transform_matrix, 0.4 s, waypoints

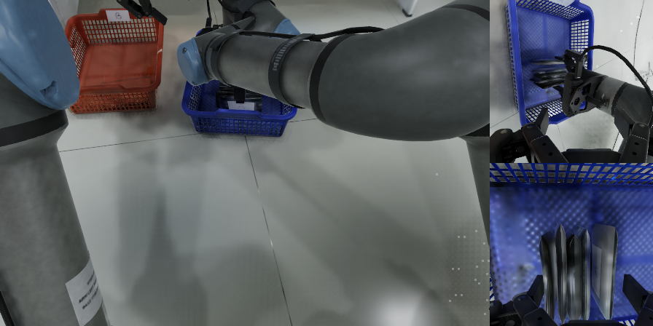R 723 -14 54, 16 -1 -99, 98 -7 16, 88. L 718 123 276, -4 -71 -71, -3 -70 71, 78. Camera 0 -3 703, 60 -2 -80, -1 -100 2
right matrix: 0.068 0.985 0.159 0.723 0.998 -0.067 -0.009 -0.014 0.002 0.159 -0.987 0.054; gripper: 0.088
left matrix: 0.999 -0.034 -0.037 0.718 -0.050 -0.705 -0.708 0.123 -0.002 0.709 -0.706 0.276; gripper: 0.078

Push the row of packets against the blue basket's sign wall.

right matrix: 0.067 0.998 0.004 0.723 0.998 -0.067 -0.003 -0.015 -0.002 0.004 -1.000 0.035
left matrix: 0.999 -0.034 -0.037 0.718 -0.050 -0.705 -0.707 0.123 -0.002 0.708 -0.706 0.276
